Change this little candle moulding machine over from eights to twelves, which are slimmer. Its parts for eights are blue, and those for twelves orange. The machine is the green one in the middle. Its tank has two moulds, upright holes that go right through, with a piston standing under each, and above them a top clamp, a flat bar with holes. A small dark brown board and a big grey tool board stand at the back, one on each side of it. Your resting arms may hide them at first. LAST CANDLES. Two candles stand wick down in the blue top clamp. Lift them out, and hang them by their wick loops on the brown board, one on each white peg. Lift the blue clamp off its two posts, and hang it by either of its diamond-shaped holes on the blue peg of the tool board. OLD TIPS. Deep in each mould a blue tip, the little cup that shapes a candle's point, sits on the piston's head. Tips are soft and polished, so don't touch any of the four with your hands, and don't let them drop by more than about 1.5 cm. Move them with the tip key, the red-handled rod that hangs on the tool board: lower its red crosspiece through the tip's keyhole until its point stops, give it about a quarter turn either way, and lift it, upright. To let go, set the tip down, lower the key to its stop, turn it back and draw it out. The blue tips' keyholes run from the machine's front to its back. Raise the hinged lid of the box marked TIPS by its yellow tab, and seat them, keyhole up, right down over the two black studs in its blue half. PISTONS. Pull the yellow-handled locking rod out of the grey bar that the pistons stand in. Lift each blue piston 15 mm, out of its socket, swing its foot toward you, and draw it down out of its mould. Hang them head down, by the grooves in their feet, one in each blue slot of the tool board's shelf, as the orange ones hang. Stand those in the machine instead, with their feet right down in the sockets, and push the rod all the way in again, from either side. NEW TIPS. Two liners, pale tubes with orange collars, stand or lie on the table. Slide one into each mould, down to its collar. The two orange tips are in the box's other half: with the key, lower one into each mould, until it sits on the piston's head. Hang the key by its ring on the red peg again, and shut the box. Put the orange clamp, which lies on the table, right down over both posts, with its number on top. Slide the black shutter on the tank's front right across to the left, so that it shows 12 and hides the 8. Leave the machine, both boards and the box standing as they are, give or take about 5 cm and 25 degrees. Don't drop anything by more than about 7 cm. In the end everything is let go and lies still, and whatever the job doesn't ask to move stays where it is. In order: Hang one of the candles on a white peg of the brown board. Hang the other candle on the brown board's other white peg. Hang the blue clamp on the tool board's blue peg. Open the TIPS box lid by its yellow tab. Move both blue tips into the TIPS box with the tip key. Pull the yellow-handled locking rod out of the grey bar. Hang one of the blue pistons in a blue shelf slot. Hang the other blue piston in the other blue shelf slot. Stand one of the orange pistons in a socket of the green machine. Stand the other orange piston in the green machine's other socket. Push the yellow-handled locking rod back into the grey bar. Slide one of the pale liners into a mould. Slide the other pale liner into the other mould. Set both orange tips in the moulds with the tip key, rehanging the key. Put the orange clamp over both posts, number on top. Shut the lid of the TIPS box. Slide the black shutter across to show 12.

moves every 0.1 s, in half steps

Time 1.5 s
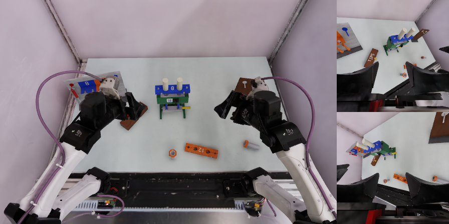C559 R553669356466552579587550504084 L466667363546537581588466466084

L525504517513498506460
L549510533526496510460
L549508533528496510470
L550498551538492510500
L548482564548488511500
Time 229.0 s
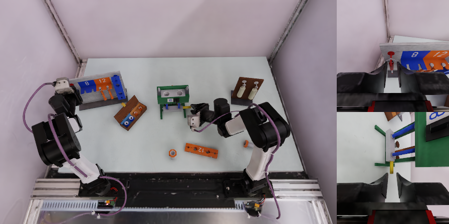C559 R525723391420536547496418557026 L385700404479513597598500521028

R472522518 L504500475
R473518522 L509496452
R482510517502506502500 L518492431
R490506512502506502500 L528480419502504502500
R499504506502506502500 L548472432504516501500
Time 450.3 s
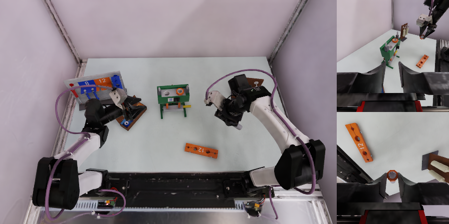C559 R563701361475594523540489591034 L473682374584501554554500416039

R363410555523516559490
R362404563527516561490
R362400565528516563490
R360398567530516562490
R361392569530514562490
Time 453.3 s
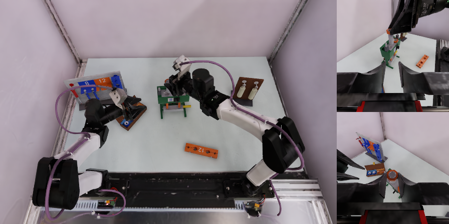C559 R498671393430519568570500572034 L473682374584501554554500416039

R482510501503498510490
R484510500503498508490
R484512498503498508490
R484512498503498508490
R486500498503500508490
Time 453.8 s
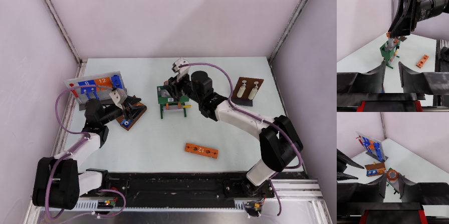C559 R497674393429519568569501572034 L473682374584501554554500416039

R492486501505500507490
R496480503505500505490
R503484504
R503490504
R504494501
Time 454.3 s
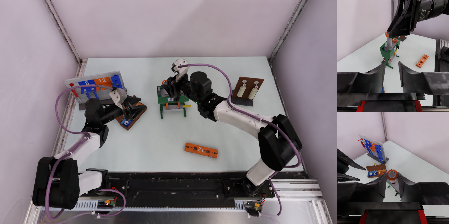C559 R496673393428516568569502573034 L473682374584501554554500416039

R504494501
R504494501
R502494502
R502494502
R502494500
R500496500
R500496500
R500496500
R500494500
R500496498
R500494498
R500492500
R500492500
R500492500
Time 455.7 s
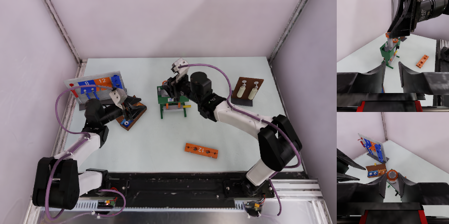C559 R496673393428517568569502573034 L473682374584501554554500416039

R500492500
R500492500
R500494500
R502500500
R504508501
R504508499
R504508499
R504508501
R504508501
R504508501
R504508501
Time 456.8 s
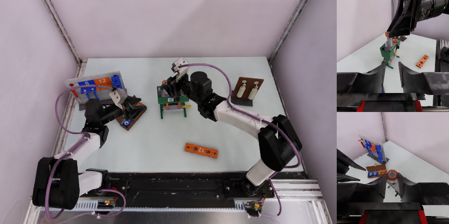C559 R496672393428516568569502573034 L473682374584501554554500416039

R504510501
R504512499
R504514497
R502510498
R500504498
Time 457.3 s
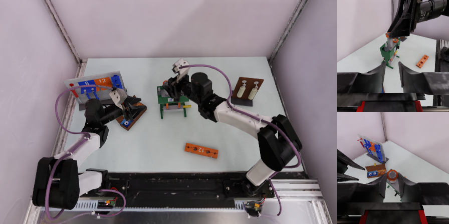C559 R496674393428516568569502572034 L473682374584501554554500416039

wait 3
R498502498
hold
hold
R498506500
R498510500
R500516500
R500520500
R498516500
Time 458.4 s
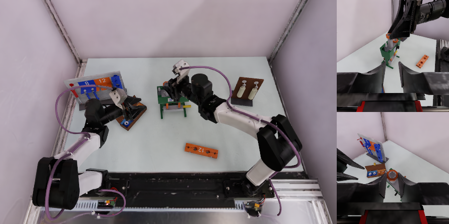C559 R497675393428515568569502572034 L473682374584501554554500416039

R498512502
R498510502
R498512502
R498512502
R498512502
R498512502
R498512500
R498512500
R498512500
R498510502
R498508502
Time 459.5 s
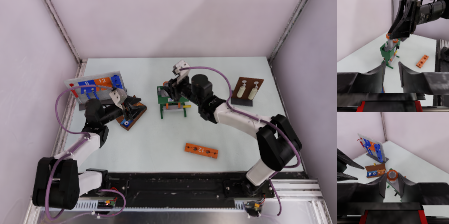C559 R496675393428515568569502572034 L473682374584501554554500416039

R498508500
R498504500
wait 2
R500508500
R498512500502500498490
R498518500
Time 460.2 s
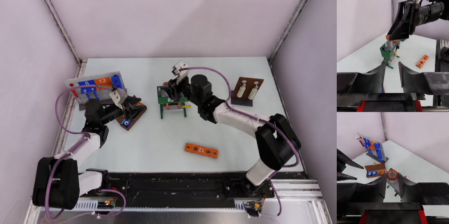C559 R496676393428515568569502572034 L473682374584501554554500416039

R498520500
R500522500
R500522500
R500526500
R500528500
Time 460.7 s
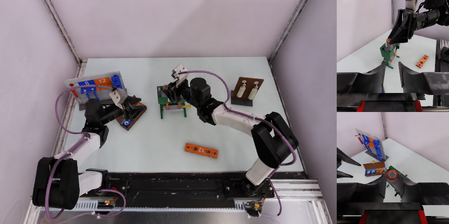C559 R496681393428516567568501573034 L473682374584501554554500416039

R500528500
R502522502
R502516502
R502514502
R500514500
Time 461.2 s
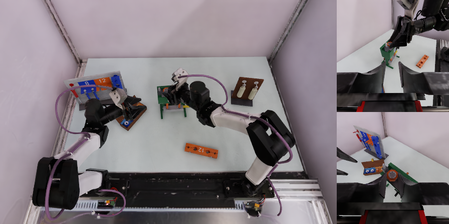C559 R496686393428516567568501573034 L473682374584501554554500416039

R500516500
R500512500
R502506502
R502506500
R500506502
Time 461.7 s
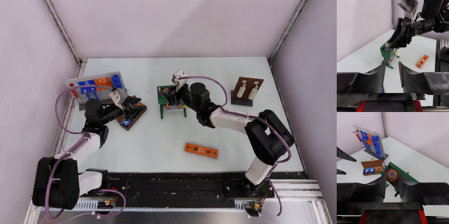C559 R496687393428515567568501573034 L473682374584501554554500416039

R500506500
R500506500
R502506502
R502506502
R502506502
R500506502
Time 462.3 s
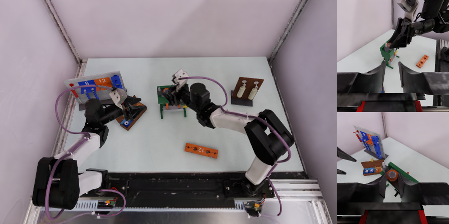C559 R496687393428514567568500573034 L473682374584501554554500416039

R502506502
R502506502
R502506502
R502506502
R502506502500502500514 L470506504498488500486
R502506502498502498505 L441510509494474501486
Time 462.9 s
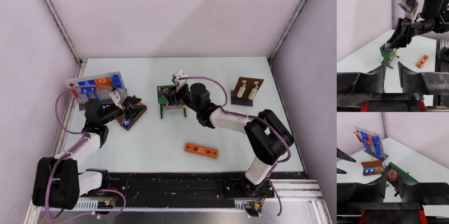C559 R496687393428514568568500573038 L472681374583501556556500417030

R502506500498502498505 L429514511494470503490
R504508497 L416522509490464503500
R501508496 L416538505486464504500
R501508496 L422548504482466503500
R503498491 L418548504482464503500
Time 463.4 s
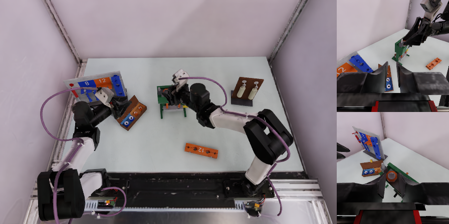C559 R496687394428513569569500572039 L457681378570501571571501430025

R507488491498498498500 L416548507482464503500
R506482489 L420544504482466503500
R513474482 L416546505482464503500
R518464475 L416546505484464502500
R522458472 L422542504486466502500
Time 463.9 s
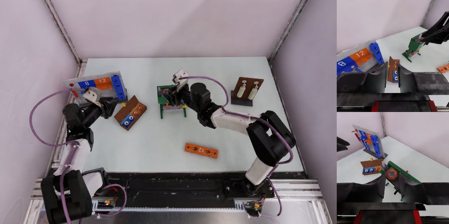C559 R498687392429517568569500572039 L440684381550507586586498450025

R531450465503496504500 L418540504486464502500
R537444462507494507500 L416542505484462502500
R537440464509492509500 L422542504484464502500
R549446460512486512500 L418542506484464502500
R558454457514480514500 L416540509486464500500
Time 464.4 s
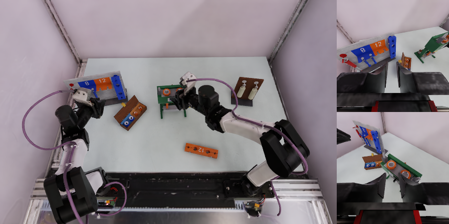C559 R506687386429521567569502573039 L425688383530512595595497470025

R565464450517476516500 L414536509486464502500
R563460450521472517500 L413528511488464502500
R554450445527466520500 L413518513492464503500
R548444444530464522500 L411512515493464505500
R550444442532462522500 L407508516495462507500
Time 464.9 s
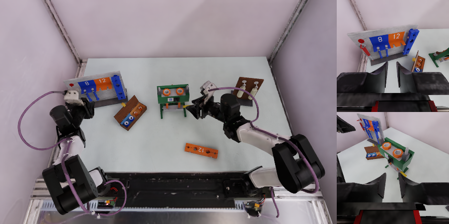C559 R523693378423519561563507577039 L409695385509521597600495492025

R550446440532462522500 L405502516495462507500
R549448438533460519500 L403500517497462509500
R547452436533460517500 L410498522499464508500
R541454437531460516500 L421498524499470508500
R534456442530462512500 L433494524501474508500
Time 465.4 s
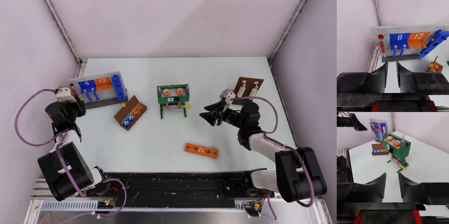C559 R536694371416511554555509583039 L396699387490526596599496511025

R525456448530464510500 L443490523503478508500
R513458454527468508500 L454484517505482507500
R501458464525474506500 L465484521505488507500
R494460473521480505500 L473484524505492505500
R491462481519484503500 L478484528507496505500
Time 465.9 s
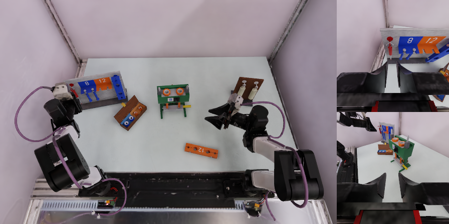C559 R540693365411504545545506589039 L389700391480528594598499521025

R494466485516488502500 L484488527507498503500
R494470489514490502500 L488488526507498503500
R497470490514490502500 L490486526507498503500
R497472492512492502500 L490482526507498505500
R497478494510496500500 L493482523507500503500
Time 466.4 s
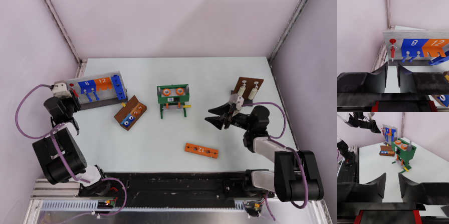C559 R540690364409501541541502591039 L387701394479528594597499522025

R498484498506498501500 L497482521507500503500
R498492502 L498482514507500503500
L500482512507500503500
R501502504 L502482512507500503500
R501504504 L501484510507502503500
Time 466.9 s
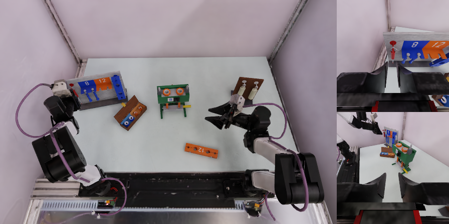C559 R540688363408499540540499592039 L386701395478527594597500523025

R501504504 L501486510
R501504504 L499490506
R501502504 L501494504
hold
hold
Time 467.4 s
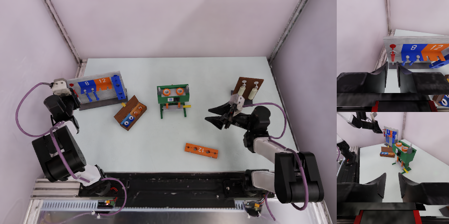C559 R540689364408500540540500592039 L386699396478524595597501522025

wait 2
L502506512
L500508524
L500508524
L497506523
L494502517
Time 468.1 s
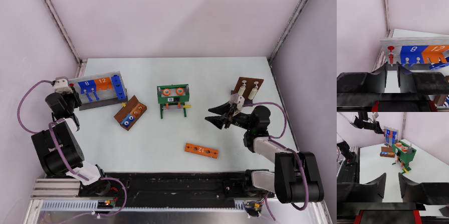C559 R540689364408500540540500592039 L387700399480525595598500520025

L493500519
L492502513
L492504511
L492502513
L491502518
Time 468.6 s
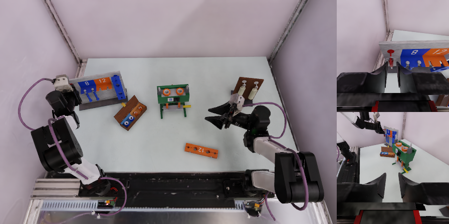C559 R540689364408500540540501592039 L386701403481524595598500520025

L492502515
L493504509
L494502503
L494500501
L494500499
L494500499
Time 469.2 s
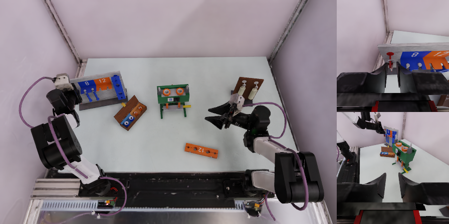C559 R540689364408500540540501592039 L386701404481524595598500520025

L496500499
hold
hold
hold
hold
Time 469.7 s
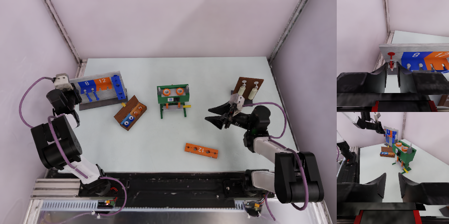C559 R540689364408500540540501592039 L385701404479524595598500521025

L500500500500500498476
L500500500500500498476
L500502500500500498485
L502502500500502500488
L500502500498502500488
L502502500498502500488
hold
